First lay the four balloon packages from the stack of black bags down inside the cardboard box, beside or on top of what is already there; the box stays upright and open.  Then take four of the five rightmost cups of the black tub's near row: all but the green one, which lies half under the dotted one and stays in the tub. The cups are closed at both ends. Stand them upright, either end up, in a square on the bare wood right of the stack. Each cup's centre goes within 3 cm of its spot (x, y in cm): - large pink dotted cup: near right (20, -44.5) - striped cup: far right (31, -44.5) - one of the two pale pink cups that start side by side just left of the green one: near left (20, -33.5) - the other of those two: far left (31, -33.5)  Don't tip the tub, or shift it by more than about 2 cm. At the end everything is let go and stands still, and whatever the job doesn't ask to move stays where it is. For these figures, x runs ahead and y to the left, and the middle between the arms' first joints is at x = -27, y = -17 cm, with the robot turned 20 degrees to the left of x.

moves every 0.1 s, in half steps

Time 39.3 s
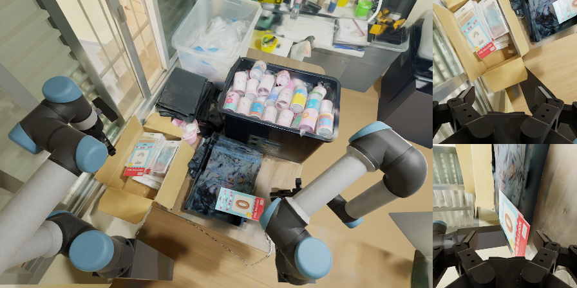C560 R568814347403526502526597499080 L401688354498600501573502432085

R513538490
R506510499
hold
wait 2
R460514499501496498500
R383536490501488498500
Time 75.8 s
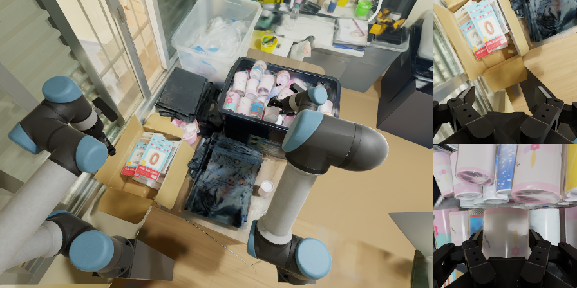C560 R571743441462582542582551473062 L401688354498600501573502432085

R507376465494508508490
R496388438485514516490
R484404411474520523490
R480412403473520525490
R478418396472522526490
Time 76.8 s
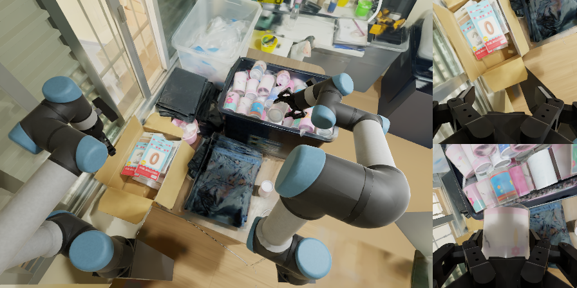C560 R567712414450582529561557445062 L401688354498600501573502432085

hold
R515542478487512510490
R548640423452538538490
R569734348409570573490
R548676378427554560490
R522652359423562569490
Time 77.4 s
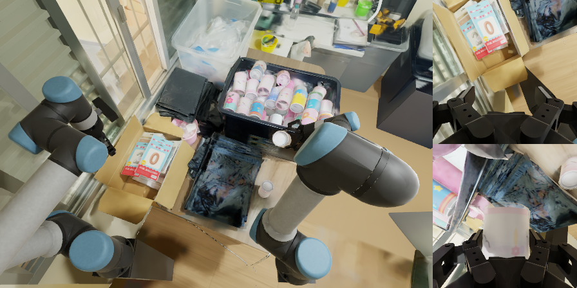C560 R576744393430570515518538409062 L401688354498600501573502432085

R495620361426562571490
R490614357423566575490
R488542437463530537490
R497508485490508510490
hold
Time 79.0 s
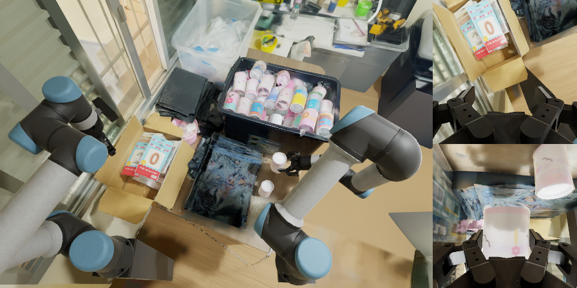C560 R581797388414548518480501402062 L401688354498600501573502432085

R486688524498502503490
R477668510
R475632503
R481584498
R490538500
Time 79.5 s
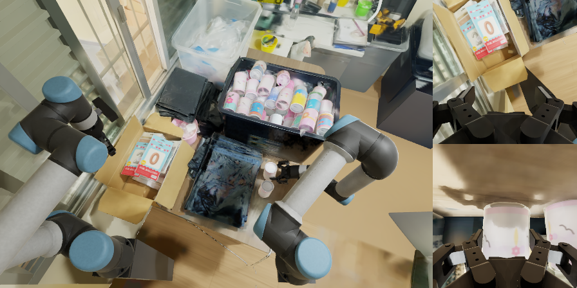C560 R577828389414547518480500402062 L401688354498600501573502432085

R497510500
hold
hold
hold
R499500502500500500515
R500496500500500500515
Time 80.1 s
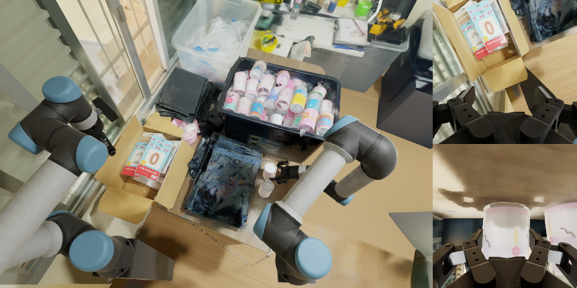C560 R576828389414547518480500402066 L401688354498600501573502432085

R525456494500500500515
R551414490500500500508
R561380484502496494500
R550376481504490488500
R524380476509482476500
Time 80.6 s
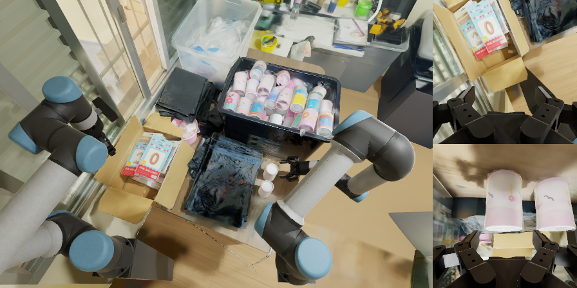C560 R585808387415550516483502401077 L401688354498600501573502432085

R508386473512476469500
R492392471514472466500
R491396473514472466500
R490398474513472467500
R490400474513472464500
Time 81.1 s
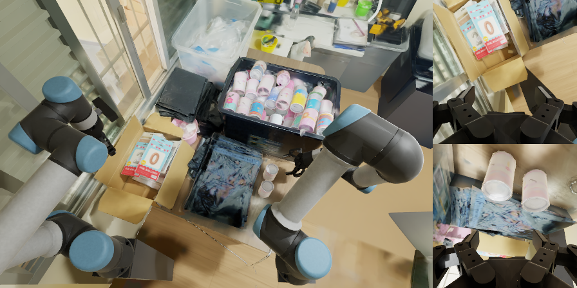C560 R584784381429570505506514401077 L401688354498600501573502432085

R490400474513472464500
R488400473514472466500
R488398473513472467500
R488398473513472467500
R488400473513472464500
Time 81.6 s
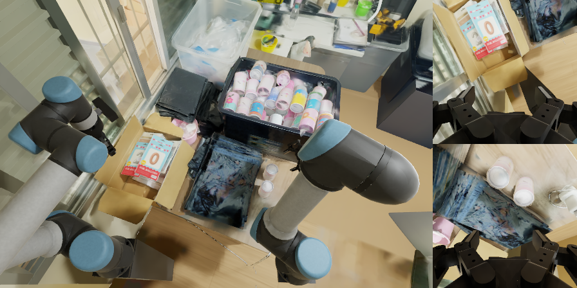C560 R582764376447585500530519406077 L401688354498600501573502432085

R488400473513472464500
R488400473513472464500
R488400473513472467500
R492436481509482479500
R496474489502492491500
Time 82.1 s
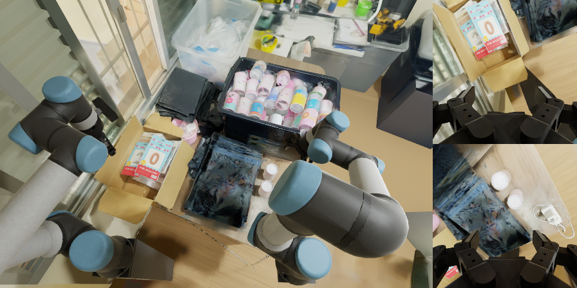C560 R580742370471596501553517417077 L401688354498600501573502432085

R500502497
R500502497
hold
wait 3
R510498510504494495500
R538494545510480480500
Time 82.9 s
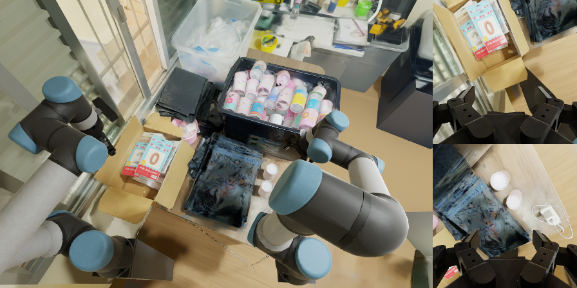C560 R581742371473596501555516418077 L401688354498600501573502432085

R573486595519460459500
R598474644527446440500
R605458674530438430500
R595442687529442428500
R575434676525450433500
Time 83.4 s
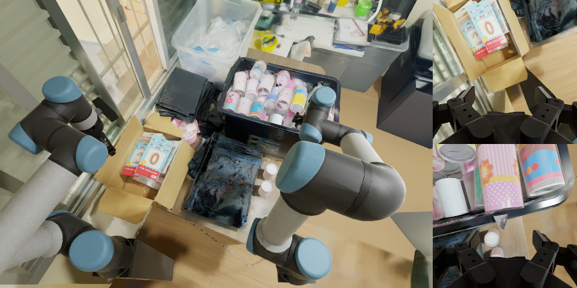C560 R602733405517597519587495450077 L401688354498600501573502432085

R548438645521462445500
R527458595514476463500
R509482543505488484500
R503496512
hold
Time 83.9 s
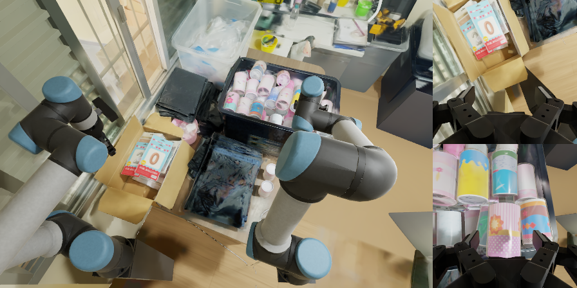C560 R607726421533590530590479463077 L401688354498600501573502432085

hold
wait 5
R511540506
R527610514500504500500
R533640513
R521594506
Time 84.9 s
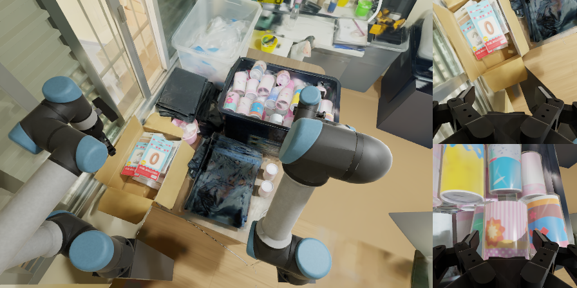C560 R611743424534589530590479461077 L401688354498600501573502432085

R507530498
R500502497
hold
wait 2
R500500497499500502460
R500500497499500502460
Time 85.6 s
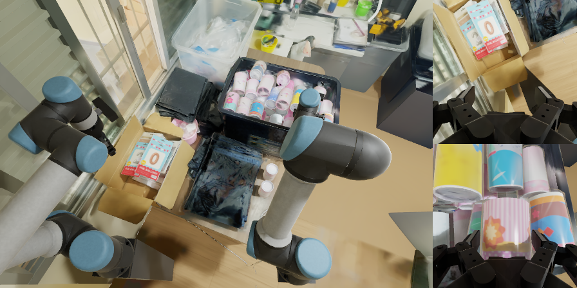C560 R611745423533590529590479461070 L401688354498600501573502432085

R501496498500500500460
R500494500500500500460
R500492500500500500460
R500490500500500500460
R500450503
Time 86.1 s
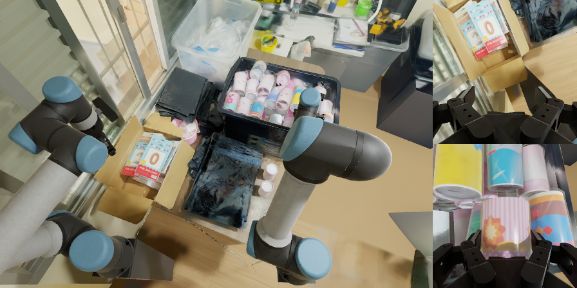C560 R611744423533590528590479461065 L401688354498600501573502432085

R500412503
R498388486499506504490
R496396469497510510490
R492410443495516519490
R490420431493520525490
